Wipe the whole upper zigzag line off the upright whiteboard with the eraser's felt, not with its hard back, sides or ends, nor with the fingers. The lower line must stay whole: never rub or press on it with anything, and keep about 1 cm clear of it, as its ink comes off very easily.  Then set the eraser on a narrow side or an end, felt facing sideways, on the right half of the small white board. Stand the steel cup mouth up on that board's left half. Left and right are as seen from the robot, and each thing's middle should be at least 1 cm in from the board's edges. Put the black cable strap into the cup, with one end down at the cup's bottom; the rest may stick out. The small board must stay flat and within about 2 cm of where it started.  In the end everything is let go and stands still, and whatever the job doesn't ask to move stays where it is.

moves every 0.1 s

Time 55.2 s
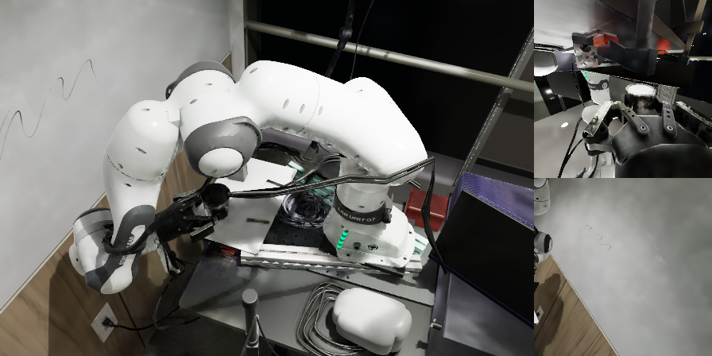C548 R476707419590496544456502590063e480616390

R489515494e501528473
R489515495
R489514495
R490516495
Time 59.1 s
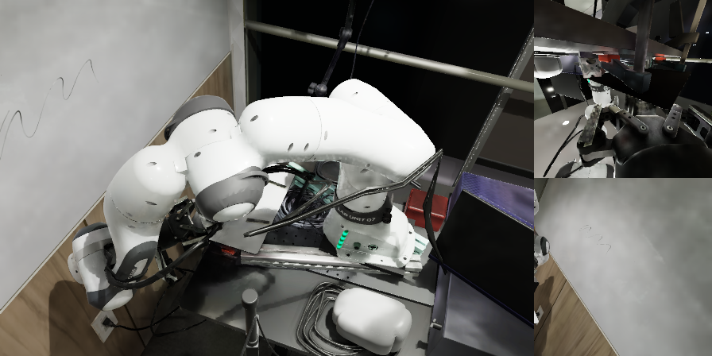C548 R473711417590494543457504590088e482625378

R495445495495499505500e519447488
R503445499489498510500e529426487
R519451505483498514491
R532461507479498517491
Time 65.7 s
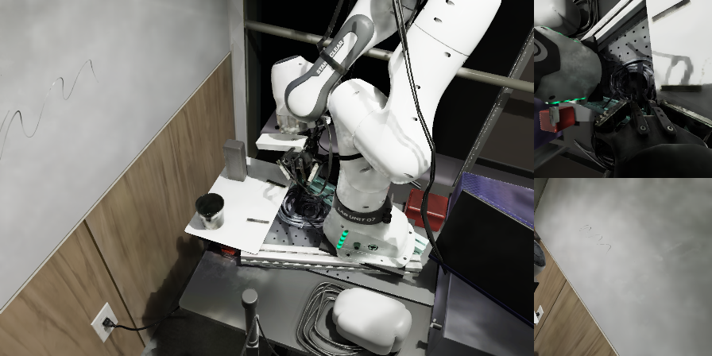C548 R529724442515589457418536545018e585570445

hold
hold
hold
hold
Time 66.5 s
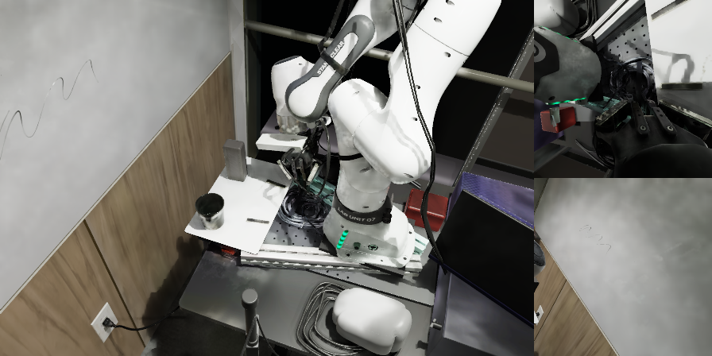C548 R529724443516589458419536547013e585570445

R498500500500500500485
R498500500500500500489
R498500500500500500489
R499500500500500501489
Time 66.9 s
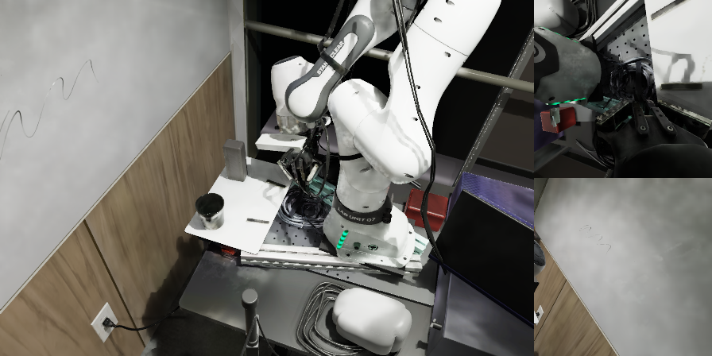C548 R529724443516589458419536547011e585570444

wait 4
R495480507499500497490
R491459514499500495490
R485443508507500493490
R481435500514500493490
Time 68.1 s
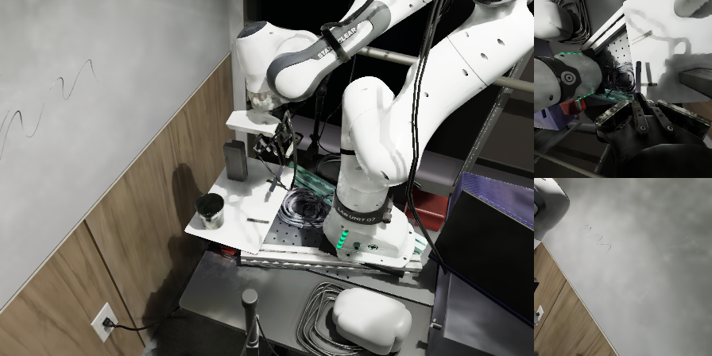C548 R515699445522596483421528554011e598571430

R476461469522499493490
R476470470520499492490
R480479474517499491490
R478485477516499489490
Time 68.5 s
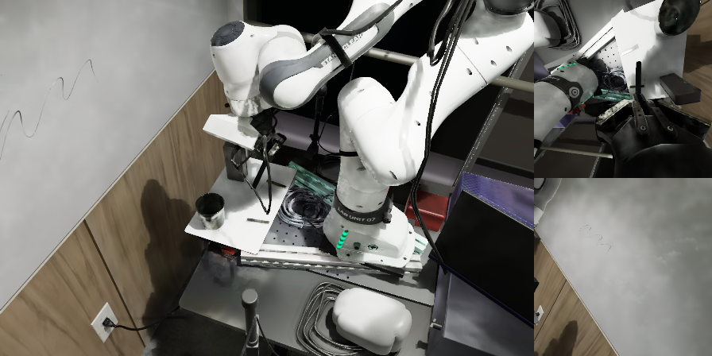C548 R503687438522597506421514559011e596570430

R474488479516499488490
R472491480517498487490
R469493480519498487490
R468496480519498486490
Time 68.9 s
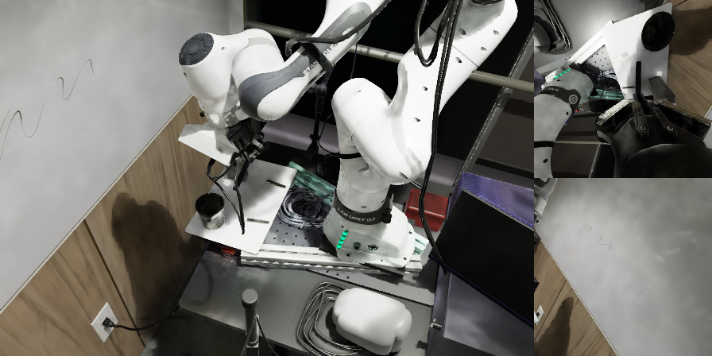C548 R493682433523595519421507560011e584564430

R471498481518499487490
R481502485514500487490
R486503487513500488490
R490504487511500488490
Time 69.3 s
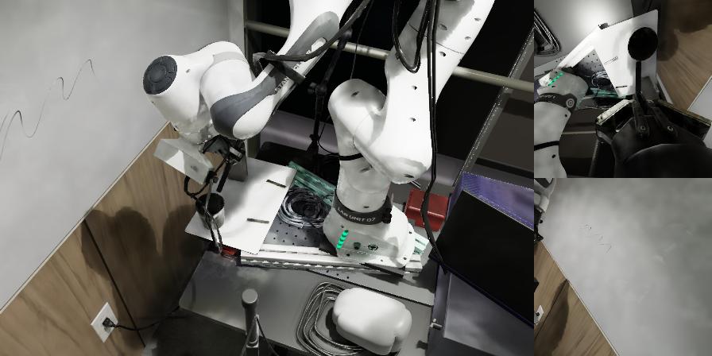C548 R482680430527590534420501561011e566558424

R492503487510500489490
R494503486509500490490
R497504486507500490490
R500505487506500490490
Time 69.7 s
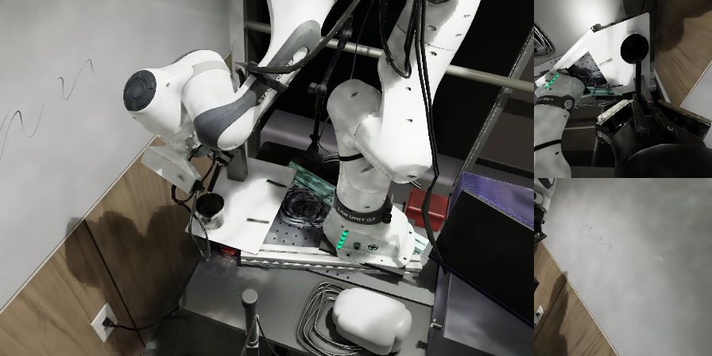C548 R476679429528587541420497561011e557557419

R502505487506500490490
R504505487505500491490
R504505486505499491490
R505506487505499491490e476500478
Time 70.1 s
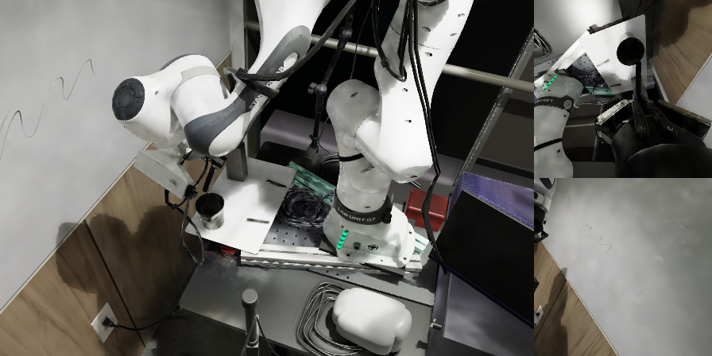C548 R473678428529585545420496560011e553557417

R508507488504500491490e479500480
R511508490503500491490
R513509492501501491490
R514509493500501491490
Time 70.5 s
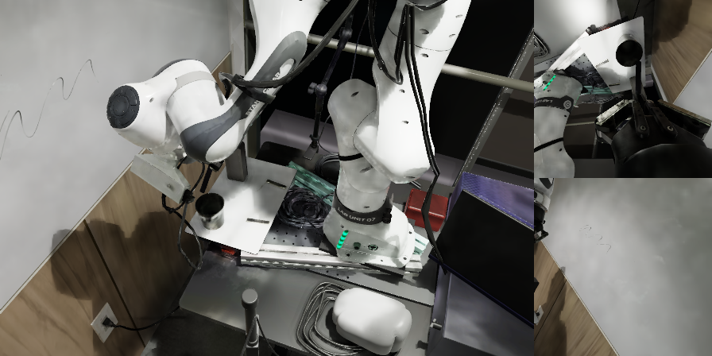C548 R473678427530583547420495560011e551557414

R514509493500501492490
R511508494500500493490
R507506496500499495490
R503503498500499496490
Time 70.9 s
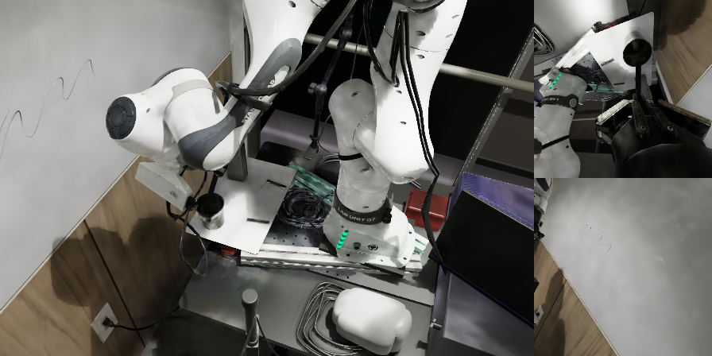C548 R476681425535581547421499561011e549557412

hold
R499498501
R499498501
hold
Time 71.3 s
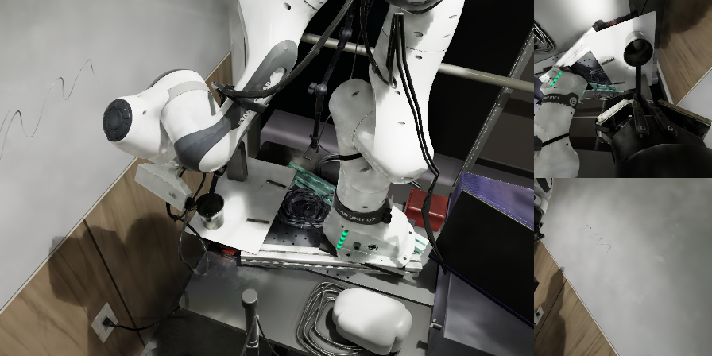C548 R475681425536580547420501560011e547557412

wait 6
R499514496
R497528493
R497533492
R495540491
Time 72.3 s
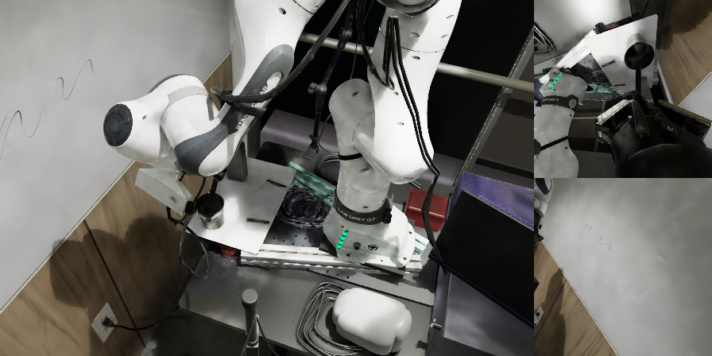C548 R475684424537581547420502560011e544557410

R495541491
R494538491
R495534491
R495529491
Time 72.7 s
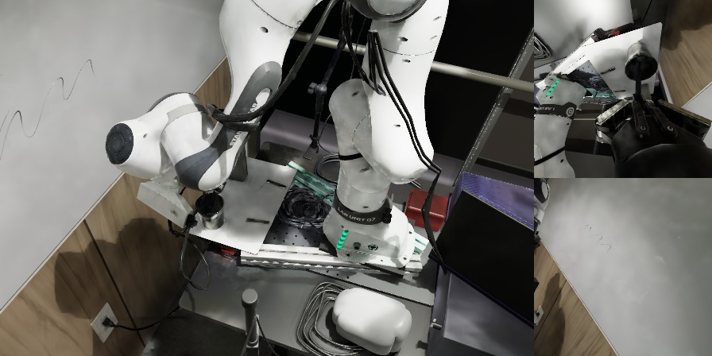C548 R475693423537580547420503560011e538558407

R495522492
R495519493501501503490
R495517494500501503490
R495517494500501503490
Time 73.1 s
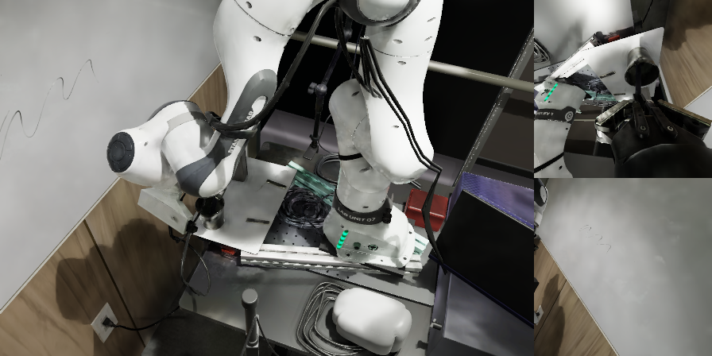C548 R474696422537580547420503560011e535559406

R496518494501501503490
R496518495
R497519495
R497516495
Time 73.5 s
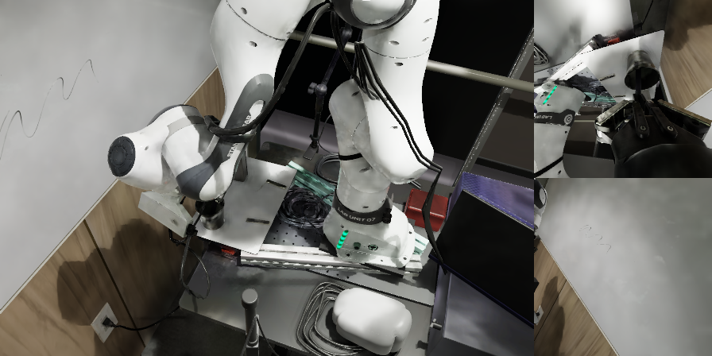C548 R474699422537580547420502560011e533560405

R497513495
R497511495
R496509495
R496509495
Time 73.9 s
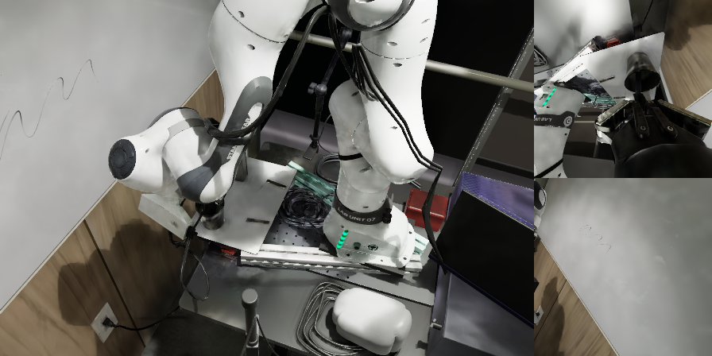C548 R474700421537581547420502560011e532560405

R497508496
R499506498
R500503500
hold
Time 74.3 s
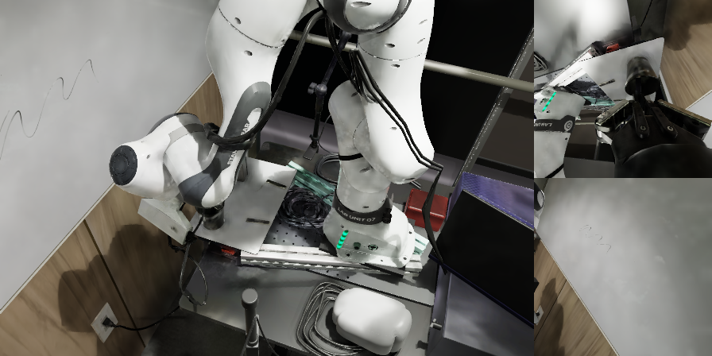C548 R473702420536581547420500561011e530561404

R500499502
R499499502
R499499502
R499499502
R500499502
R500499502
R500499502
R500499502
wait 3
R500499500499500500519
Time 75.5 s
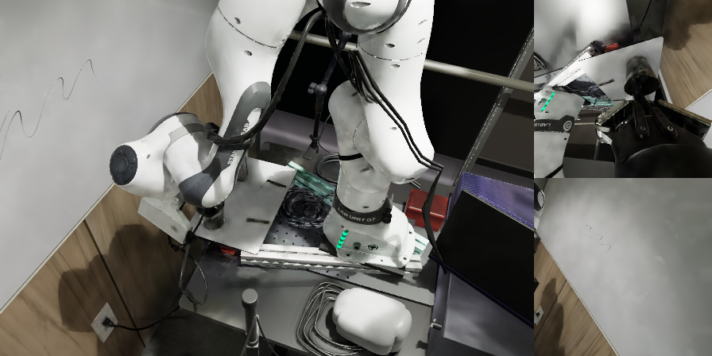C548 R473702421536581547420500560011e530561404

R500499500499500500519
R500499500499499500518
R501499499499499500510
hold
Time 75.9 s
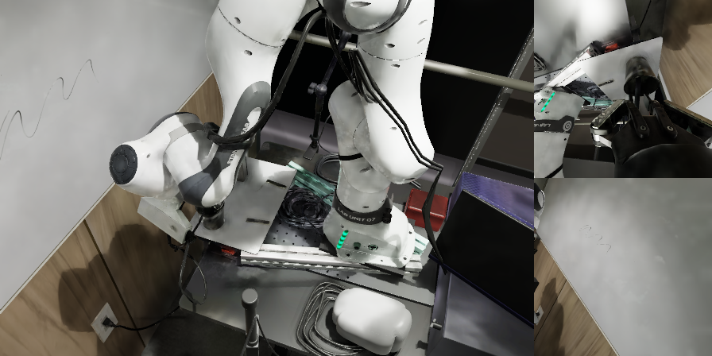C548 R473702421535581547420500561030e530561404

hold
hold
hold
hold
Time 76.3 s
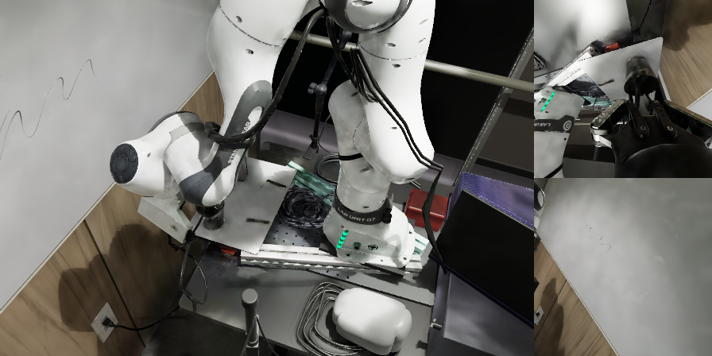C548 R473702421535581547420500560030e531560404

hold
hold
R494481493
R488463485
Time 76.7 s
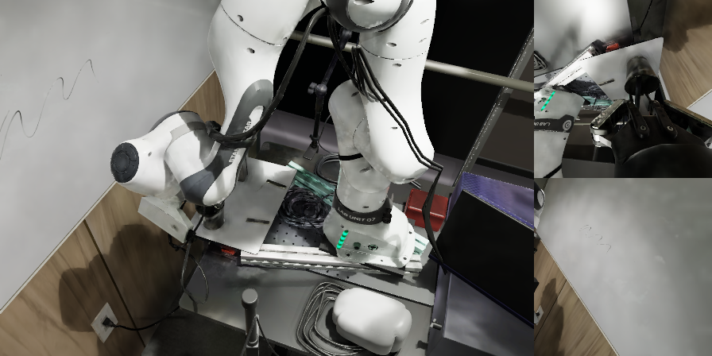C548 R473700420535581547420500560030e532560405

R485444481501501500529
R485431477501501499529
R488426477500502498540
R491426478500502497540
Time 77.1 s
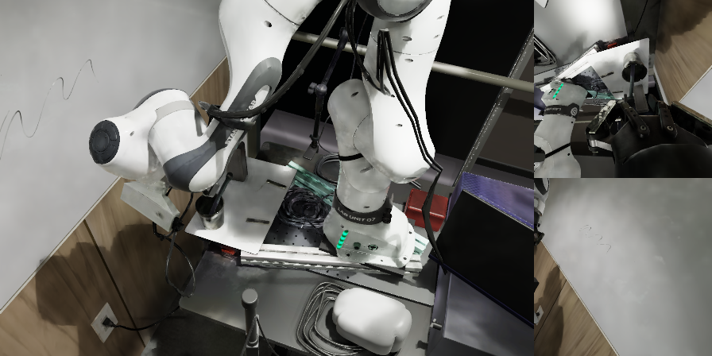C548 R468686417533582547419498559051e539558407

R496447483500502497537
R499469487500502497528
R502487491500502497519
R503496493501502496510
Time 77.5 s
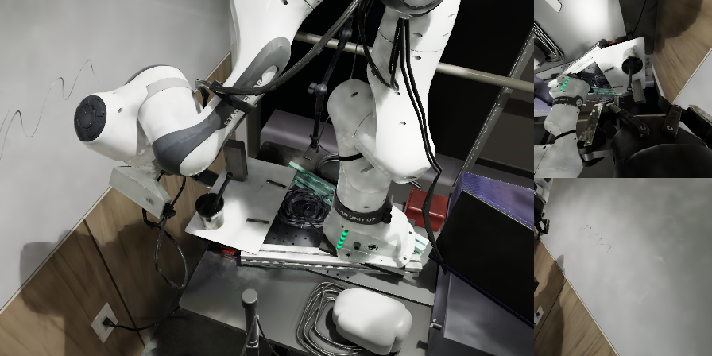C548 R466673414532583547419498559088e545557409

R503498493501502496500
R503498493501502496500
R500498493501501496500
R498499495
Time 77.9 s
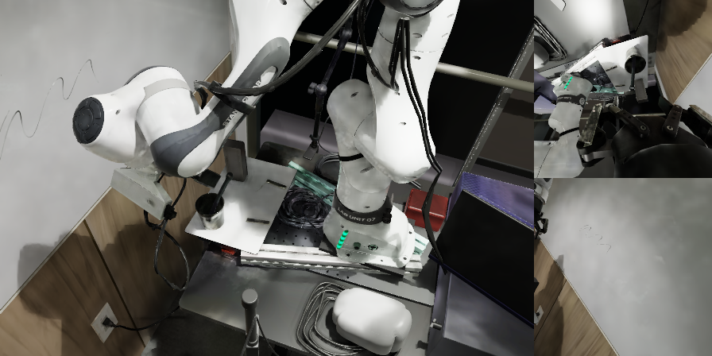C548 R468672413534582547420500560089e545557409

R497500497
R497500499
hold
hold
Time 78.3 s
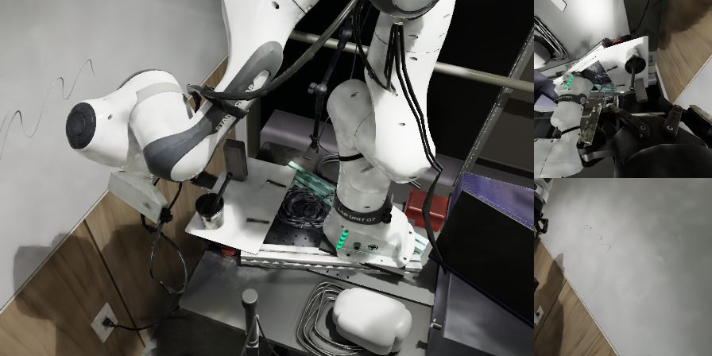C548 R467673412536581547420501560089e542557408

hold
hold
hold
hold
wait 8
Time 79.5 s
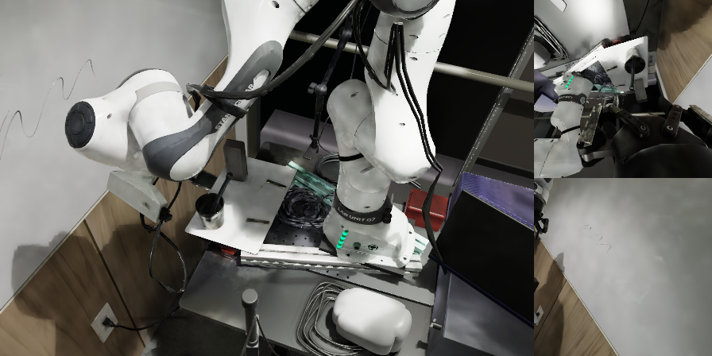C548 R467672412536581547420500560089e542557408

R502501501
R502501501
R502502501
R502502501
R501501501
hold
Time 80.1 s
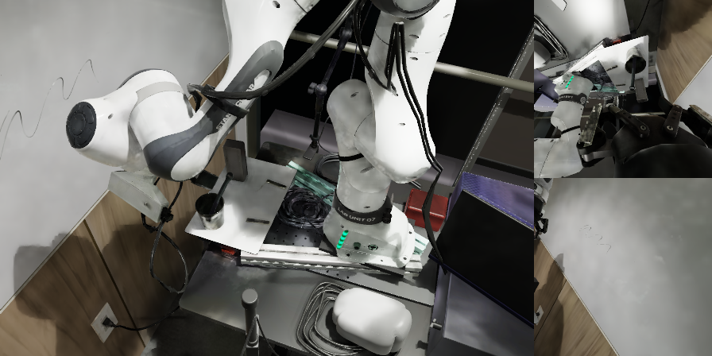C548 R467672412536581547420501560089e543557408

done
